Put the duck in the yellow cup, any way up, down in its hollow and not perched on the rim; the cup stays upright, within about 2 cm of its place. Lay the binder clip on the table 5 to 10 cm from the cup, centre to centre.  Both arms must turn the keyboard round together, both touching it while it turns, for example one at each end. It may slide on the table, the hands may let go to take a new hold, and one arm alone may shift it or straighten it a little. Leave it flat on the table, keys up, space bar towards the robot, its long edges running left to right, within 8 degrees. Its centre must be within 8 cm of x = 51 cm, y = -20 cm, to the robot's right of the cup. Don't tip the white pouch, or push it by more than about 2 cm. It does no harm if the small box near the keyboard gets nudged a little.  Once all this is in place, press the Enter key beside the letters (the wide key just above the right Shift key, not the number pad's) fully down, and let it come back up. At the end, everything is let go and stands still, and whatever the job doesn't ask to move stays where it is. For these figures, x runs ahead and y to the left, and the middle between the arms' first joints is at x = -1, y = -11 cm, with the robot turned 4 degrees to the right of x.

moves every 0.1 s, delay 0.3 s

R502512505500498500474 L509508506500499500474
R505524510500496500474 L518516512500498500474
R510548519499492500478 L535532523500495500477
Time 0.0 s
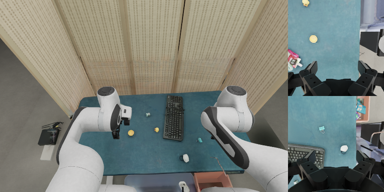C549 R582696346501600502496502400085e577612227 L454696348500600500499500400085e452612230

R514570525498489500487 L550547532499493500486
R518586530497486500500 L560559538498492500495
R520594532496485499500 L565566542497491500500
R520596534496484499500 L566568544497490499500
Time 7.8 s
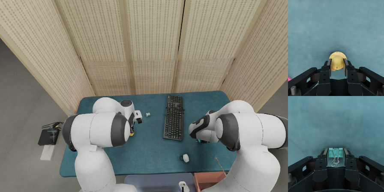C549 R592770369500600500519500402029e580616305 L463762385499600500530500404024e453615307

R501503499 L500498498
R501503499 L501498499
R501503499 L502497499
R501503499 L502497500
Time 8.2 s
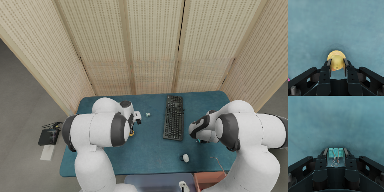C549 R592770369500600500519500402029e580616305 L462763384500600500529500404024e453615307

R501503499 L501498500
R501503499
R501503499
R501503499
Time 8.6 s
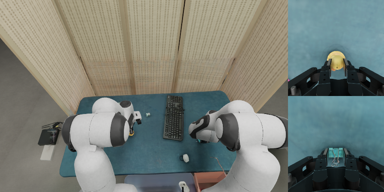C549 R592770369500600500519500402029e580616305 L463762384500600500528500404024e453615307

R501503499
R501503499 L499503501
R501503499 L499507502
R501503499 L499508502
R501503499 L499508502
R501503499 L499509503
R501503499 L499510503
R501491499 L499511504
R501479499 L499512504
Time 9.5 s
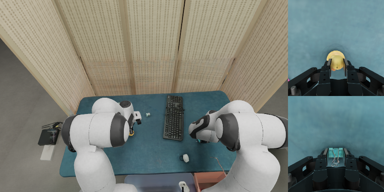C549 R592770369500600500519500402029e580616304 L462762383500600500529500404024e453615306

R484463501 L499512504
R468448503 L499512504
R443451506 L499512504
R425460507 L499512505
R415473505 L499511505500500501515
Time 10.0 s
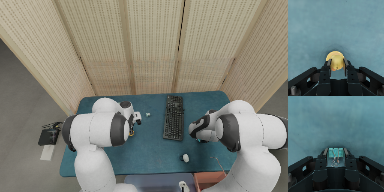C549 R591768370500600500519500402029e579615303 L462763383501600500529500404024e452615307

R413483504 L498510505500500501515
R416488506 L498509505500500501515
R419490509 L498508506501500501509
R421492512 L498508506
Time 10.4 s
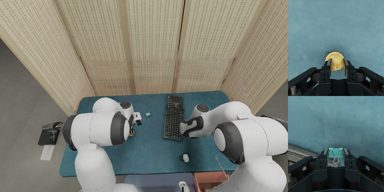C549 R569759373499600501519502402029e574612296 L463765383501600500529499404027e452616308

R421494513 L498508505
R420496514498499498490 L499495504
R420496515498499498490 L500481504
R420496516498499497490 L500456511
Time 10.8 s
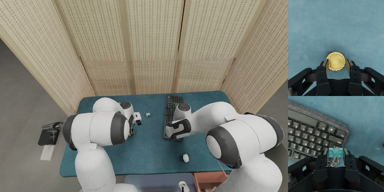C549 R541758374498600501519502402029e567613297 L462765383501600500529500404039e452616308

R420496518499499497490 L498433515
R420496519499499497490 L492431535
R420496520499499497490 L488438553
R428501519500500497490 L483457569
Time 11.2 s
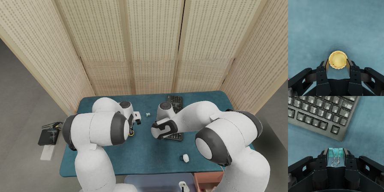C549 R518758376497600500519501402029e560616301 L462764384500600501529501404039e452616308

R436505519500500497490 L479476579497501498500
R453511517500499496490 L479491582496501498500
R467515515500499496490 L480500584496501498500
R483513513500499496490 L485503576496501498500
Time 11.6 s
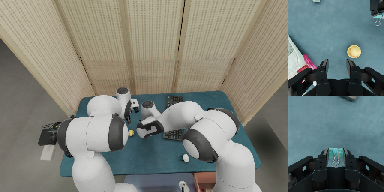C549 R493758378497600500519500402029e550623306 L458745397498600503529504404039e452612302

R494510511501499496490 L489502567496501498500
R501505509501499496490 L494500551497502498500
R503500508502499497490 L497498539497502498500
R503497508502499497490 L500496524497502498500
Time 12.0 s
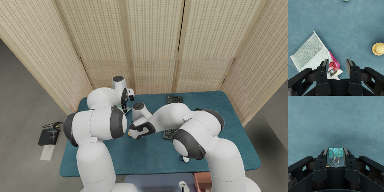C549 R479766380497600499519499402029e542631312 L449742422498600503530503405039e449621315

R503495508502499497490 L502495513497501498500
R503494509503498498490 L503495506498501498500
R503496508503498497490 L503494502498501498500
R504496507503498497522 L503494501498501499500
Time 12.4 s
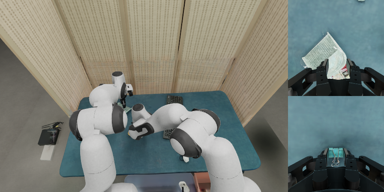C549 R478770380498600497519498402029e541634314 L446743432499600502530502404039e448628323

R504496507503498497522 L503494500498501499500
R504497507503499498522 L516496505500503498461
R503496508503499498514 L528500509503504498461
R503480508503499498506 L552505516508505498464
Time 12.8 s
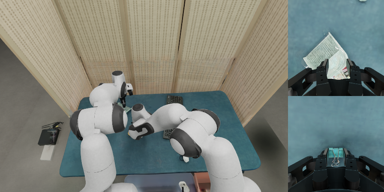C549 R478770380498600497519498402033e541634314 L446742433499600501529502404039e448629324

R502465507502499498500 L571509522512507498473
R513444504502500498460 L585511527515507498482
R526427500501501498460 L591513528517507498491
R554433494501503498460 L590513528517507498500
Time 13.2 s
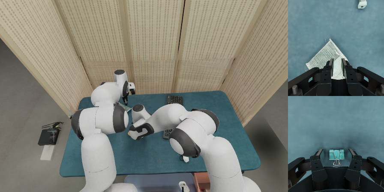C549 R478771381498600498519499402051e541634314 L454741436500600504525504403014e450630325

R579447488500504499460 L587512530518507499500
R598467481499505499468 L585511532518506499500
R606481476498505500477 L585511534519506499499
R604486475499505502487 L585511535519506499499
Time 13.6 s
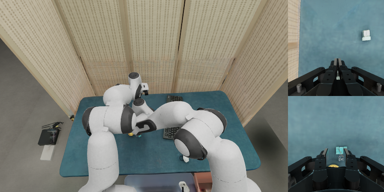C549 R483758385498600501516501401028e545628310 L481745445504598519516518403002e458633328

R600487475500504503500 L586511536519507499499
R597486475501504503500 L584515535518507498499
R594485475501504503500 L581519535518506498499
R593484476501504503500 L560530530517505498499
